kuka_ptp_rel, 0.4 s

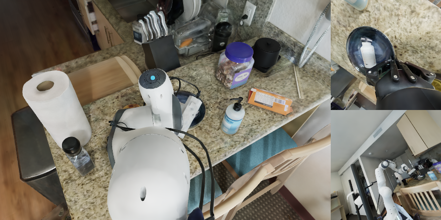R joints -3 6 3 -122 -12 142 -54, 614 -25 50, 22 -14 -96, -85 47 -26, 8. Camera 127 -25 788, 61 2 -79, 3 -100 0

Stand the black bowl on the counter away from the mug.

PTP_REL {A1 1.17, A2 -5.01, A3 1.48, A4 -5.78, A5 -1.49, A6 -0.01, A7 6.18}
GRIP(0.5)
